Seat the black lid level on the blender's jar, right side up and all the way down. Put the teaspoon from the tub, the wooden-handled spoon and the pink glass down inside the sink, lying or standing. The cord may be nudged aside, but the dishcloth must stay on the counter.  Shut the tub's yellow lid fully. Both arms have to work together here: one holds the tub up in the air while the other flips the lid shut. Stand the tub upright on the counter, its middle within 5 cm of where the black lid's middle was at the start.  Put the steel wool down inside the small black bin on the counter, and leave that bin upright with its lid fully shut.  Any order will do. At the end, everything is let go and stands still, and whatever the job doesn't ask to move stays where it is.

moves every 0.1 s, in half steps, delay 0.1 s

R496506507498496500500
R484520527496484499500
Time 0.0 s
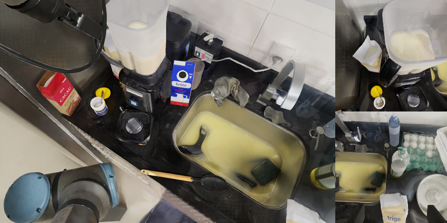C563 R602597250524589538585499448087 L451596350527588540583500445088

R463542558492468498500
R441566586488452498500
R419588603484438497500
R395606611483424494500
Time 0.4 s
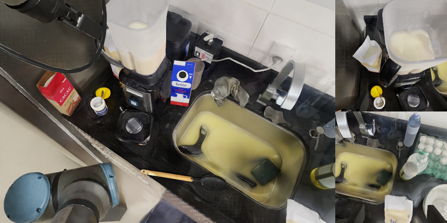C563 R593608264515591537596495473087 L451596350527588540583500445088

R372620610483414494500
R352632602483408494500
R337640584482404496500
R325646563482402496500
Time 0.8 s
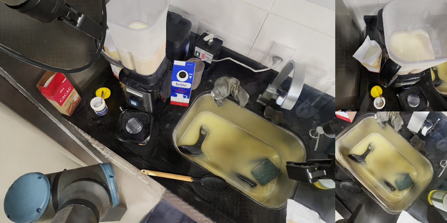C563 R571628281501595532597492523087 L451596350527588540583500445088

R322644540484402497500
R327640517486404497500
R340632495490408500500
R355620480490416500500
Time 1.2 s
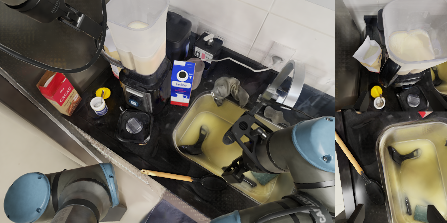C563 R535658288485597517559495581087 L451596350527588540583500445088

R376604470492428500500
R401584467494440501500
R429562469496456501500
R457536479498472502500
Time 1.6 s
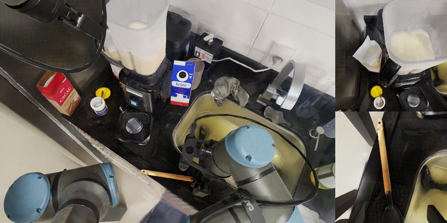C563 R515674282480598505522499598087 L451596350527588540583500445088

R482516490498488500500
R494504499
hold
hold
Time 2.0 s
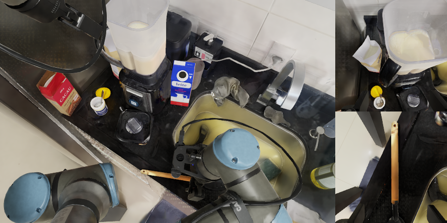C563 R513676281480598503516500599087 L451596350527588540583500445088

hold
hold
R500512500500500498460
R500524500499500496460
R500534500499500494460
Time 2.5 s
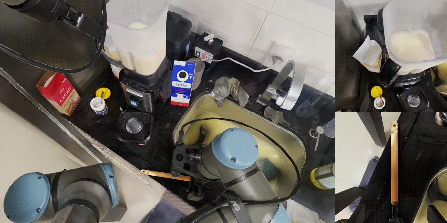C563 R513678281481598503516500599071 L451596350527588540583500445088

R500534500498500491460
R500532500500500492470
R498528500499500494479
R498526500499500496491
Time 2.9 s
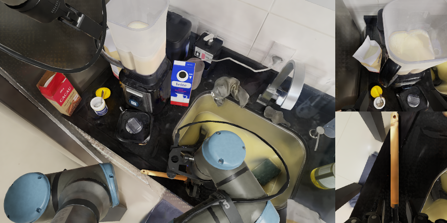C563 R513683281485599503516500599030 L451596350527588540583500445088

R500524500499500496500
R500522498499500494500
R500518498
R500516498499500496500
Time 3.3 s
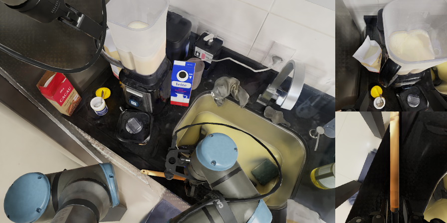C563 R513687281489599502516500599026 L451596350527588540583500445088

R500516500
R500514500499500496500
R500512500
R500512500
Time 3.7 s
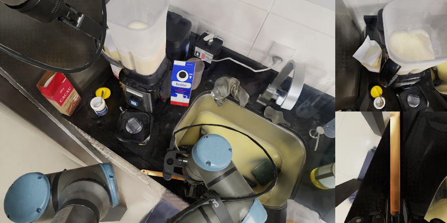C563 R513690281491600502516500599026 L451596350527588540583500445088

R500510500
R500510500498500498500
R500508498
R500508500
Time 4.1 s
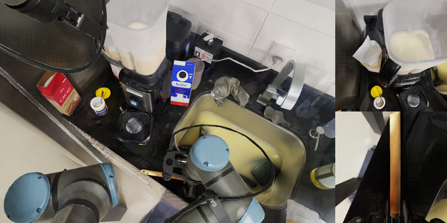C563 R513691281492600501516500599026 L451596350527588540583500445088

R500508500
R500508500500500498500
R500506498
R500506498
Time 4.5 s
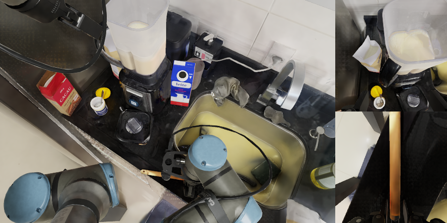C563 R513692281493600501516500599026 L451596350527588540583500445088

R500506498
R500508500500500498500
R500506500
R500508500
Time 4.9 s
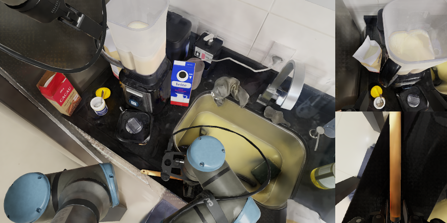C563 R513693281494600501516500599026 L451596350527588540583500445088

R500506498
R500506498498500498500
R500504498
hold
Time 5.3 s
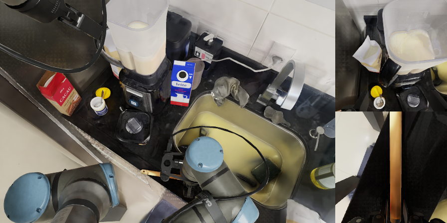C563 R513695281495600501516500599026 L451596350527588540583500445088

hold
hold
hold
R500502500500500500474
R500502500500500500474
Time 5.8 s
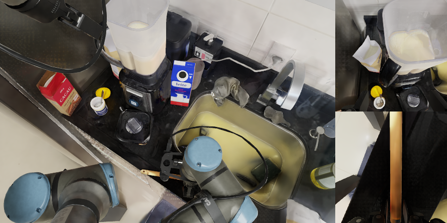C563 R513695281495600501516500599026 L451596350527588540583500445088

R500500500500500500474
R500500500500500500485
R500500500500500500485
R500500500500500500485
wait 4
R512464511
R524428521
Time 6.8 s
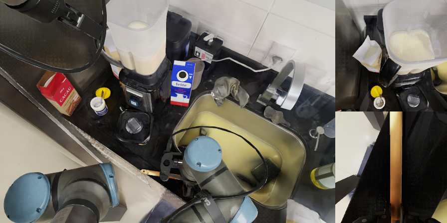C563 R513694281495600500516501599015 L451596350527588540583500445088

R548412545502496500490
R562428556
R574436565500494500490
R572436564
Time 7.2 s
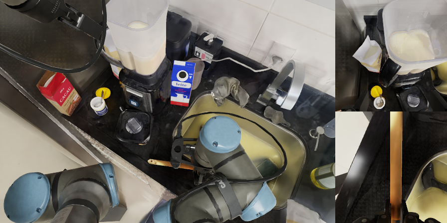C563 R521681289495600501514500599015 L451596350527588540583500445088

R572436564500494500490
R570438564
R572438564500494500490
R572438564500494500490
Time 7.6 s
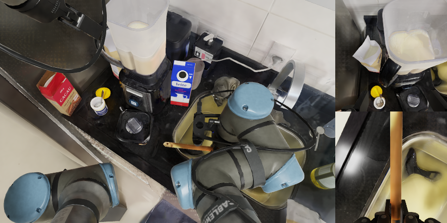C563 R535669301495600501511500599015 L451596350527588540583500445088

R575438563500494500490
R573438562500496500490
R547462541
R521484517
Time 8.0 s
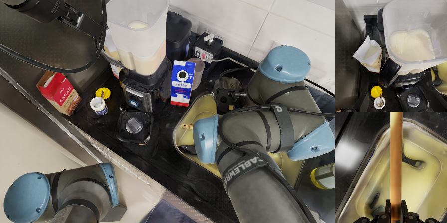C563 R547658312495600500508500600015 L451596350527588540583500445088

hold
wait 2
R502516509
R504562529500498500490
R507624553500494500490
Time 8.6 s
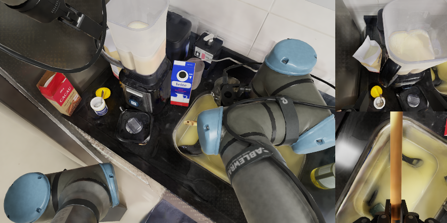C563 R549659314495600500508500600015 L451596350527588540583500445088

R513684564500492500490
R518724559500492500490
R524746542500492500490
R528744520498492500490
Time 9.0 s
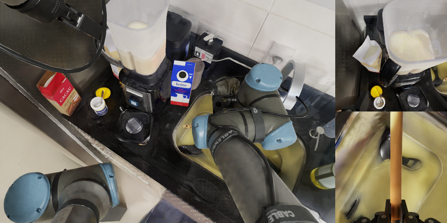C563 R551692325495600501503500600015 L451596350527588540583500445088

R529722500498494500490
R523678487500496500490
R515614485
R508550491
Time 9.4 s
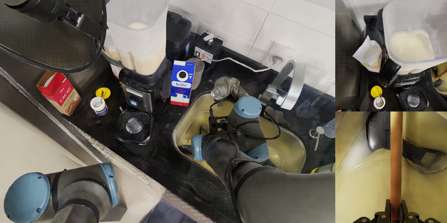C563 R556732325495600500499500600015 L451596350527588540583500445088

R502512498
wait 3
R500502500
R500504500
R500504500
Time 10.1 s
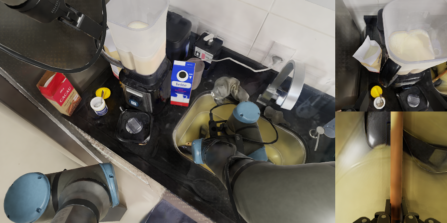C563 R556734325495600500499500600015 L451596350527588540583500445088

R500504500
R500504500
R500504500
R500504500
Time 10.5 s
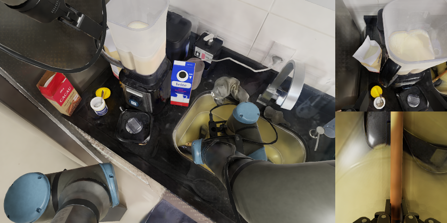C563 R556735325495600500499500600015 L451596350527588540583500445088

R500506500
R500506500
R500504500
R500504502
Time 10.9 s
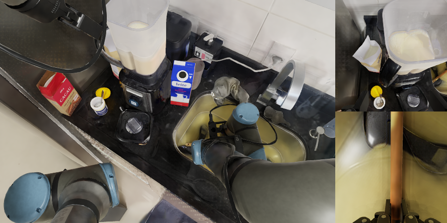C563 R556736325495600500499500600015 L451596350527588540583500445088

R500504502
R500504502
R500500500
hold
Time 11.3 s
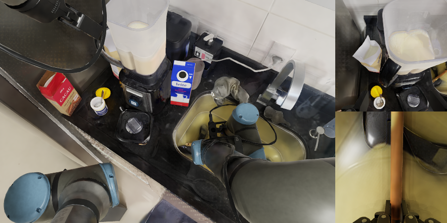C563 R556736325495600500499500600015 L451596350527588540583500445088

R500498498
R500496500
R500494500
R500494500
R500494502
R500496502
hold
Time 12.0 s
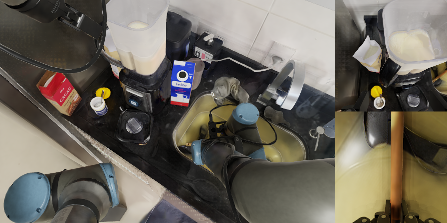C563 R556736325495600500499500600015 L451596350527588540583500445088

hold
R500498500500500500514
R500498500500500500514
R500500500500500500514
R500500500500500500509
